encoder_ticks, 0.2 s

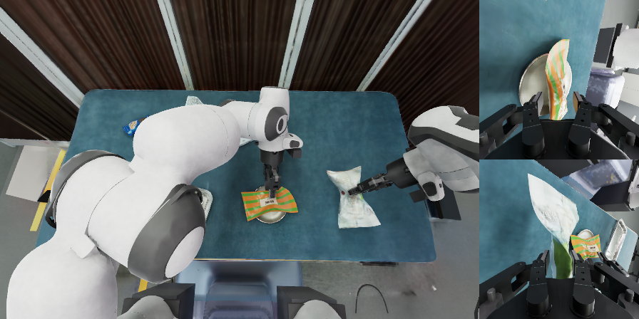R joints -16 7 -14 -134 28 108 70, 378 -360 154, -18 59 -79, -24 75 62, 32. L joints -21 42 -13 -93 -15 99 9, 399 -111 75, -68 -3 -73, -72 -15 68, 46. Camera 195 -16 843, 37 1 -93, 2 -100 0
1865,2124,1892,521,2362,3282,2848,32,1812,2529,1895,985,1876,3171,2151,46

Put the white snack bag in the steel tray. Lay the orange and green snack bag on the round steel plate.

1892,2089,1911,474,2381,3310,2875,32,1848,2469,1905,980,1887,3098,2170,46
